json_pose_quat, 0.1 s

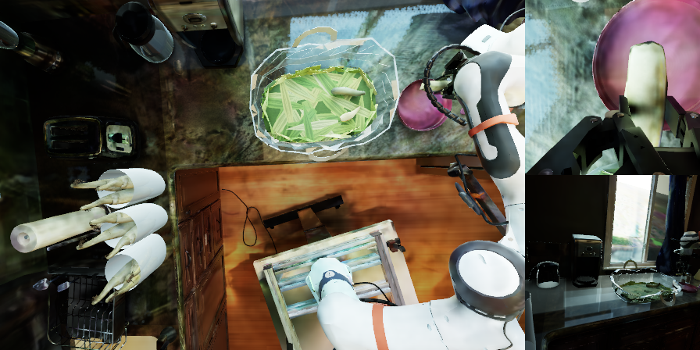R 558 -528 301, 0 0 -100, -94 34 0, 37. Camera 490 51 1066, -4 9 -100, -31 -95 -7
{"arm": {"position": [0.558, -0.528, 0.301], "rotation": [0.001, -0.576, 0.817, -0.001], "gripper": 0.037}}

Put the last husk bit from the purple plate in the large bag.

{"arm": {"position": [0.558, -0.479, 0.327], "rotation": [0.000, -0.577, 0.817, 0.003], "gripper": 0.000}}
